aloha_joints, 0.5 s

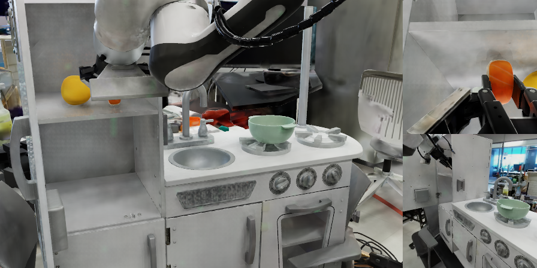R joints 15 35 4 -85 -62 145 82, 817 208 192, 73 -27 -63, 34 94 -1, 28. Camera -6 618 376, 75 -59 -30, -62 -79 0
[0.269, 0.607, 0.074, -1.478, -1.081, 2.532, 1.439, 0.32]

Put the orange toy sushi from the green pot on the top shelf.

[0.272, 0.606, 0.073, -1.476, -1.079, 2.529, 1.437, 0.00]
